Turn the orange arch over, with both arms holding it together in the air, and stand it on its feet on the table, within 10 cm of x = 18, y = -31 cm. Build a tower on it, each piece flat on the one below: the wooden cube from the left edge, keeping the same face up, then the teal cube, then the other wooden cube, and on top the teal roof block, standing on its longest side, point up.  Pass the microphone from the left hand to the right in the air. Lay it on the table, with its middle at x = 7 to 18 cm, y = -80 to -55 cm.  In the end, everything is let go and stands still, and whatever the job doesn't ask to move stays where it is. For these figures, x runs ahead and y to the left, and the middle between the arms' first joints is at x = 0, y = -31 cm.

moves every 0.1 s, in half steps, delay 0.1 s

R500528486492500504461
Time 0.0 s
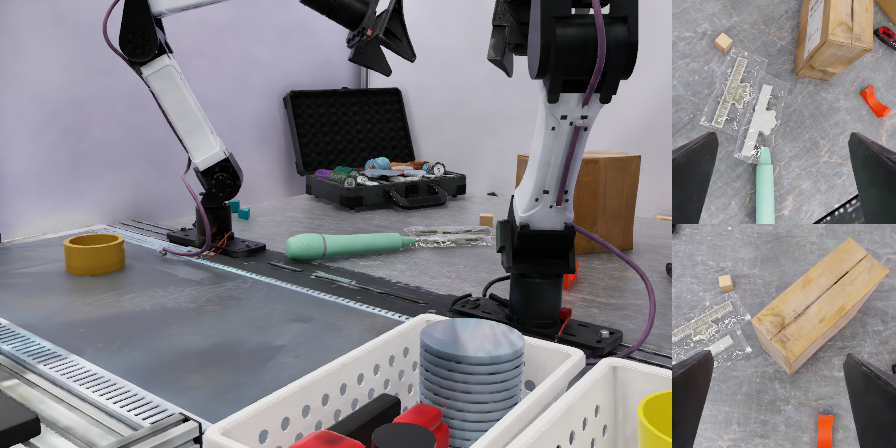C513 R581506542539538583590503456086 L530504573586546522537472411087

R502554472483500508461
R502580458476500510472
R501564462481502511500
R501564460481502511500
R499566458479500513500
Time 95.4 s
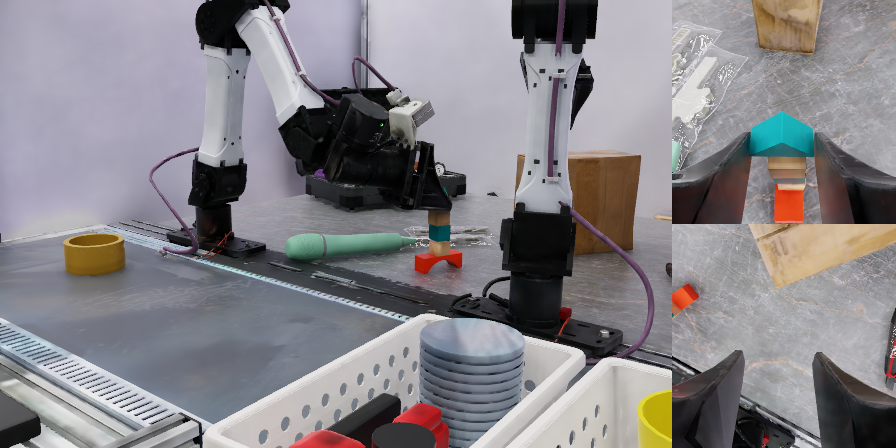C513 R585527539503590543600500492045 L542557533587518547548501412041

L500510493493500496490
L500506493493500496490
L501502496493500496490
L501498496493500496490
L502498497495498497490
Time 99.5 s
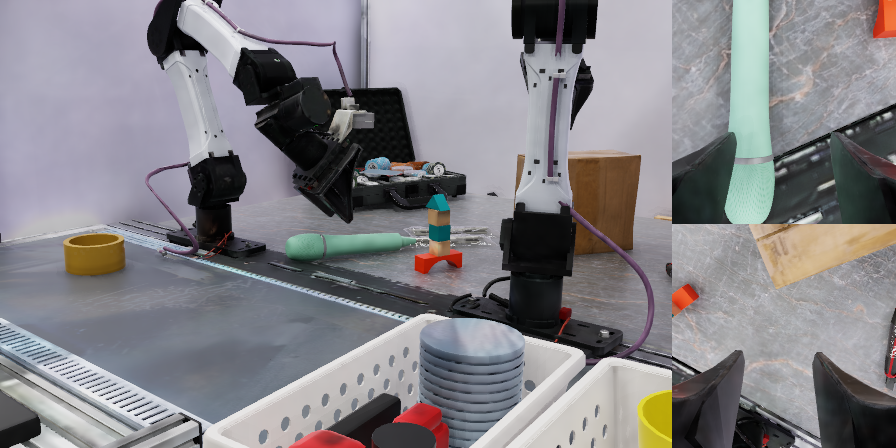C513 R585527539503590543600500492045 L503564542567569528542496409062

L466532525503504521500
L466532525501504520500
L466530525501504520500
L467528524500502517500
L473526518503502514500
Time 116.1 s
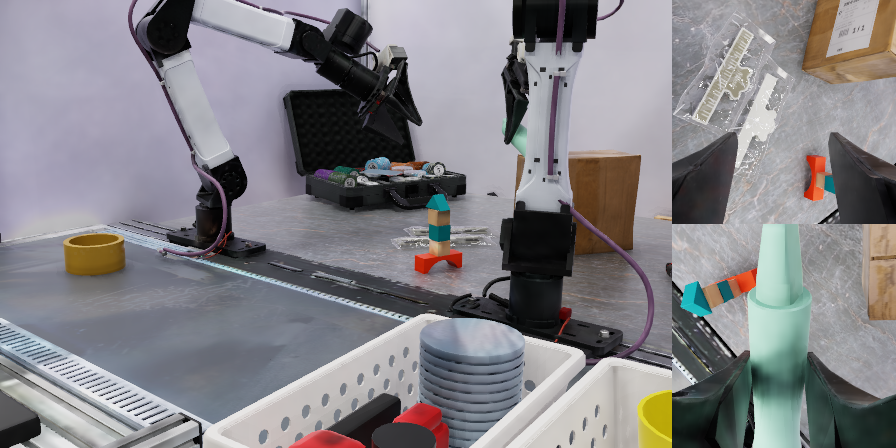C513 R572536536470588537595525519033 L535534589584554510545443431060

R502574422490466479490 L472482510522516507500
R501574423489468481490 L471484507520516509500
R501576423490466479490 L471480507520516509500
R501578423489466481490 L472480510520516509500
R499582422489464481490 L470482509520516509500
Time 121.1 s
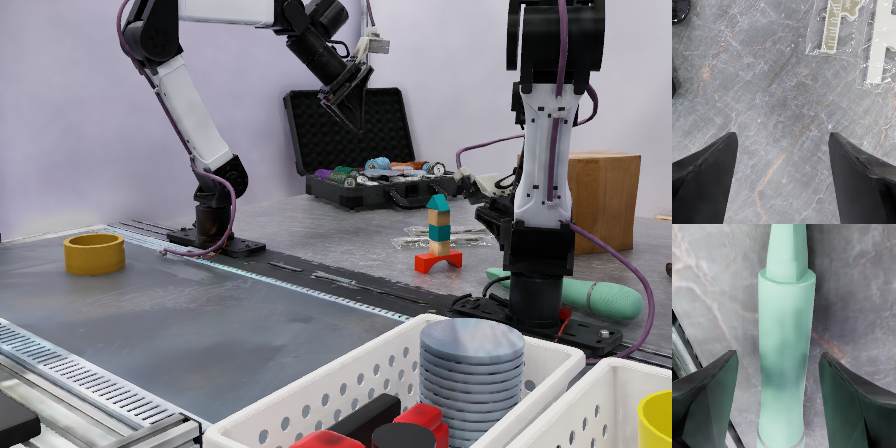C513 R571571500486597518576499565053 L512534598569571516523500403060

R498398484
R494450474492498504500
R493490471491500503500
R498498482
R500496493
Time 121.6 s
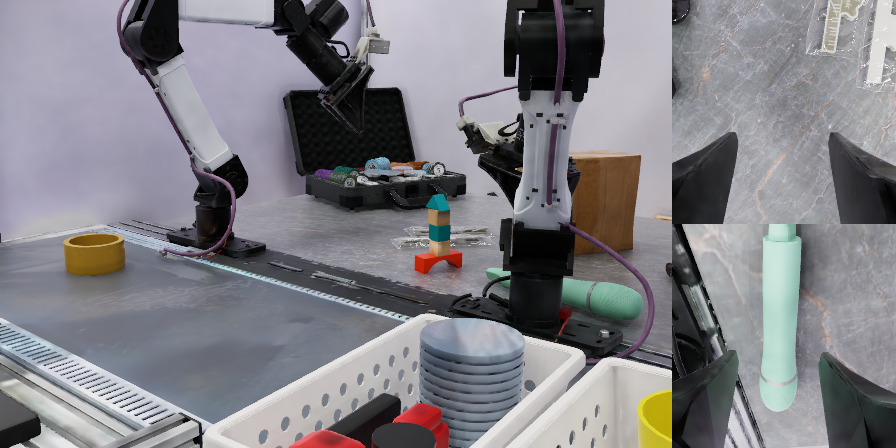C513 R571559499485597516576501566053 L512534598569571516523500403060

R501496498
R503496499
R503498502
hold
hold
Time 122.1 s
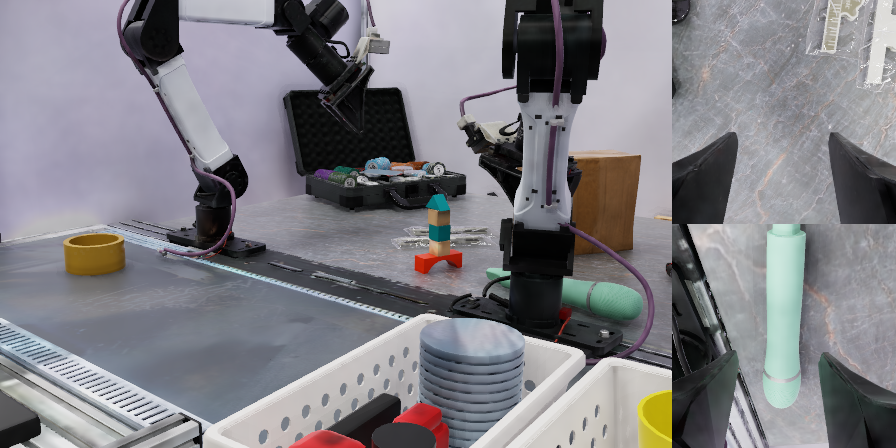C513 R571558498485597517576501565053 L512534598569571516523500403060

hold
hold
hold
hold
hold
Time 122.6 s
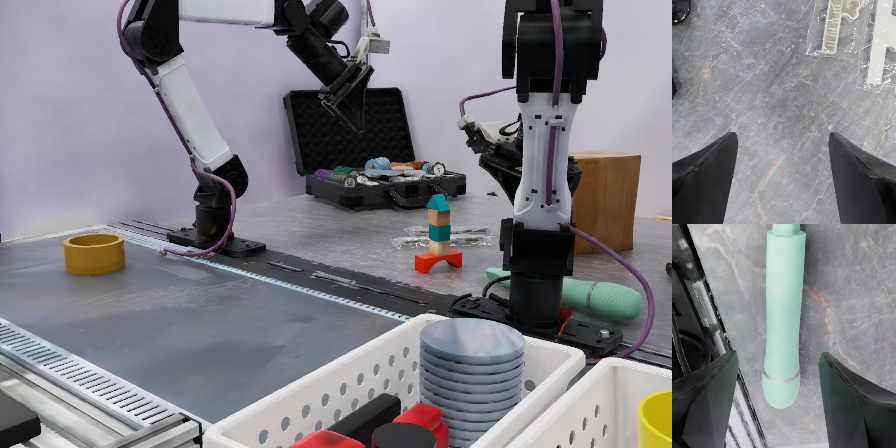C513 R571558498485597517576501565053 L512534598569571516523500403060

hold
hold
hold
hold
hold
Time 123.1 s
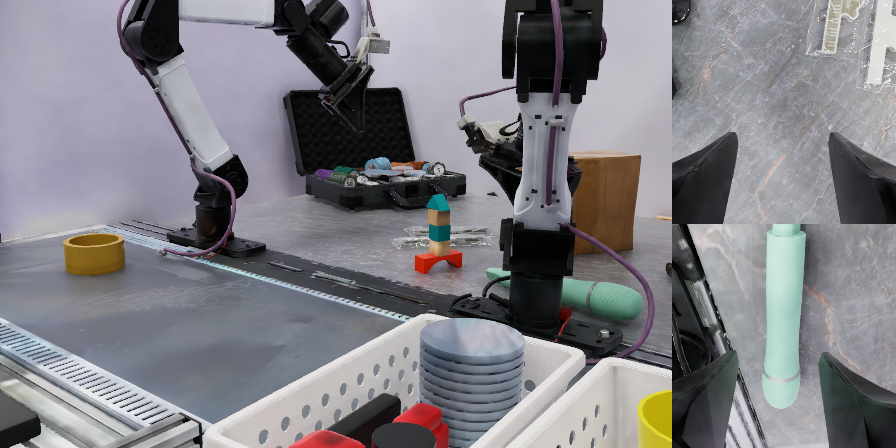C513 R571558498485597517576501565053 L512534598569571516523500403060

hold
hold
hold
hold
hold
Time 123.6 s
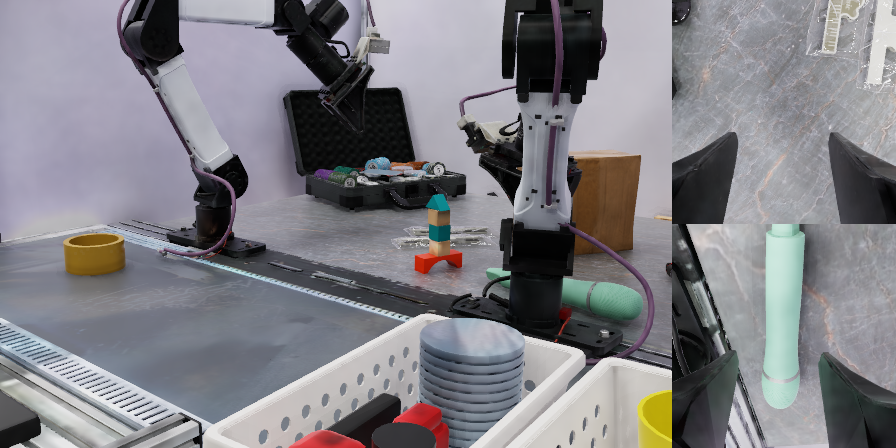C513 R571558498485597517576501565053 L512534598569571516523500403060

done
